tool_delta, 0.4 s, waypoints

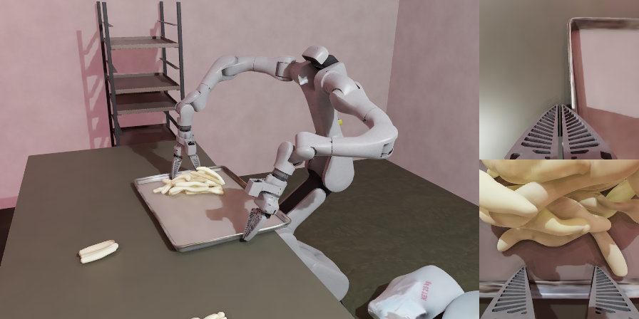R -260 810 1990, -3 100 7, -91 0 -42, 119. L 27 799 1389, -45 87 -20, -42 -1 91, 3. Camera 827, 0 34 94, 100 0 0

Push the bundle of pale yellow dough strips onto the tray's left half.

R500503501500500500499 L498500505500500500501
